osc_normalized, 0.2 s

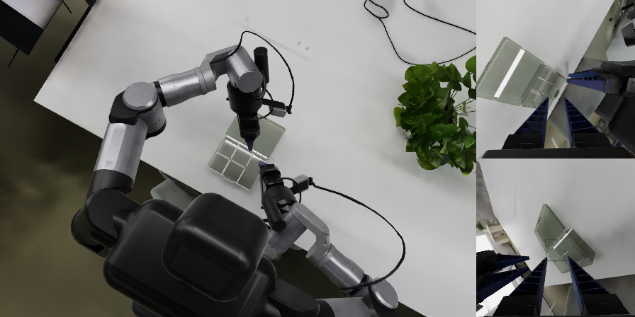R 308 -11 126, 49 44 -75, -62 -44 -65, 44. L 352 52 161, -39 -37 -84, -67 -51 54, 32. Camera 108 -56 1491, 14 9 -99, 48 -88 -1

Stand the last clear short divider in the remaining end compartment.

[0.019, 0.119, 0.028, 0.057, -0.134, 0.144, 0.25, 0.030, -0.025, 0.028, -0.050, 0.121, 0.147, 0.38]
